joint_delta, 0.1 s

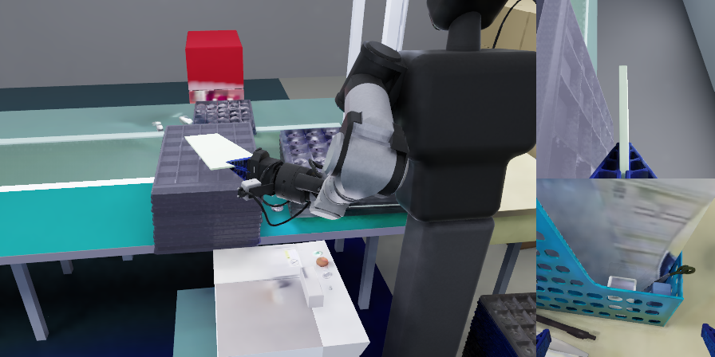R joints 1 -49 -14 -126 -50 61 -86, 444 -334 235, 79 19 -58, 26 -97 4, 103. L joints 70 29 -5 -137 88 -63 54, 100 526 287, 57 82 2, 6 -6 100, 5. Camera -939 559 813, 87 -11 -48, -13 -99 0

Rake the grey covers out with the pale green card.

L532576583462553549506495
